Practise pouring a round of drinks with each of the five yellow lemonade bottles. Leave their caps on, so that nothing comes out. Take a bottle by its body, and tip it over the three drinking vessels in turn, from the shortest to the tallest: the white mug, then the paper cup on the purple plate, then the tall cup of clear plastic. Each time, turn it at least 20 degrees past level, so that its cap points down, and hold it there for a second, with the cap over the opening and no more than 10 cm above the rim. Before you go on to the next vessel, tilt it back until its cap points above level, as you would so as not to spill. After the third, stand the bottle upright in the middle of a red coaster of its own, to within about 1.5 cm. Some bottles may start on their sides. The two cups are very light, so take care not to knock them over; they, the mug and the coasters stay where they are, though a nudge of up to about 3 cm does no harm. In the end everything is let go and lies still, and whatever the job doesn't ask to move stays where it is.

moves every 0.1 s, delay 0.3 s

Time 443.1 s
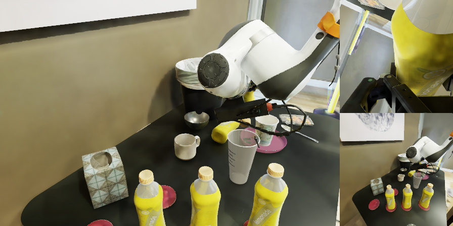C528 R560571421545544578411531534061e605457330

R502501499
R502501499
R502501499
R502501499
R502501499
R502500499
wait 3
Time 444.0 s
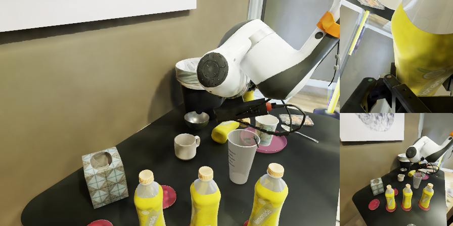C528 R560571421545544577411531534061e605457330

R501501502491500501490
R500503505483499503490
R495503505476499505490
R491501506473498507490
R486501502473498507490
R481502497473498507490
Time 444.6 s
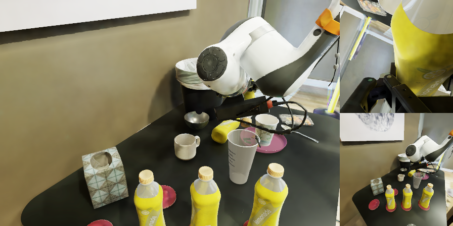C528 R561573421546551572412534532061e606456331

R476504491473498507490
R471505488473497507490
R464508485478499508490
R458510483482501509490
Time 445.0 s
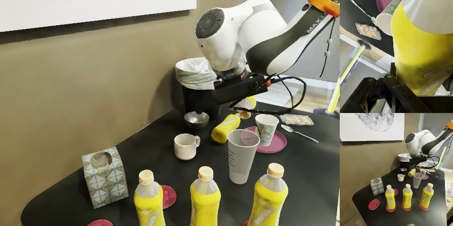C528 R559574420543572554410537523061e611455333

R464510488489501507490
R462516488489502507490
R460520487488504508490
R462520489488505508490
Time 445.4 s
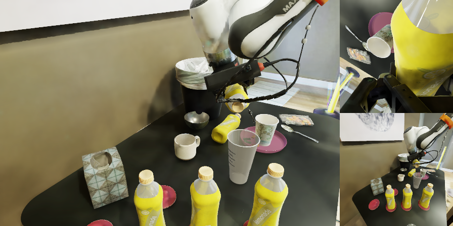C528 R551575414537586534407534516061e611455333

R460521489487506509490
R457522488485507511490
R464519492488506509490
R463520491487506510490
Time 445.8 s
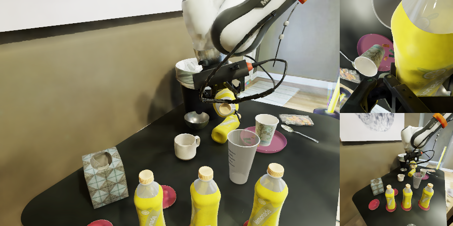C528 R542579407531593520405528516061e607457335

R461521489485507511490
R469518492489506508490
R467519492488507509490
R464521489486508510490
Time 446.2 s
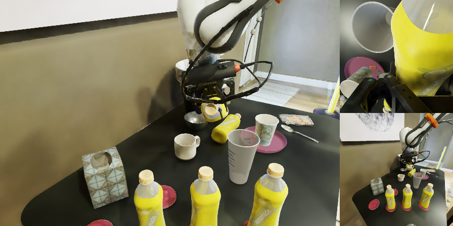C528 R532583401522597503404521519061e602459337

R460522484482509512490
R458524484481510512490
R459525484480510512490
R460525483479511512490
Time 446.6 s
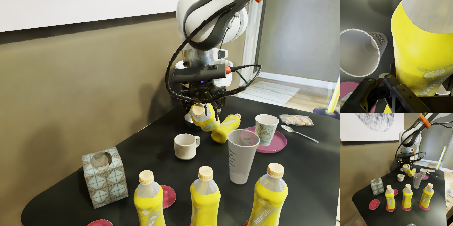C528 R523587395511599487404514523061e599462340

R461525481479511512490
R462525480478511512490
R462526480478511512490
R462527479478511512490
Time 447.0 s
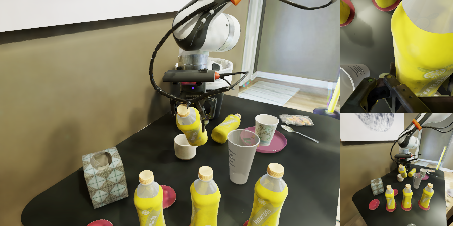C528 R512592388494594467405505531061e594467345

R462530479478511511490
R462532478478511511490
R473526486483508508490
R474528487484508508490
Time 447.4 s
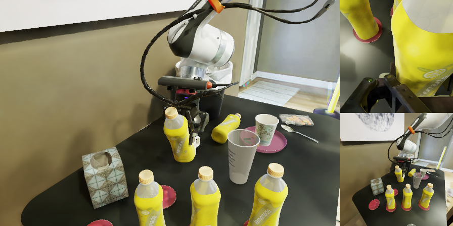C528 R501597380477583449409500541061e591472352

R475528487484508507490
R478525489486507506490
R481528490487506505490
R485528492488506505490
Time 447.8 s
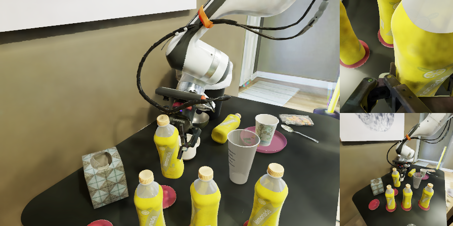C528 R493604374464570438412498548061e587479358

R487526494489505504490
R492525497492504502490
R494523499493503501490
R496521500495503500490
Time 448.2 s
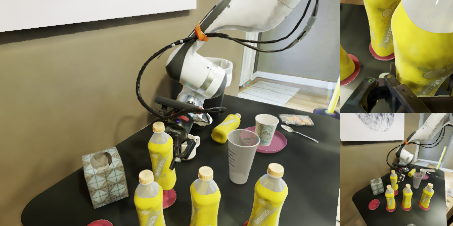C528 R488609371456560433415497553061e585486363

R497517500496502500490
R499516500496502499490
R499516500497502499490
R500516500497502499490
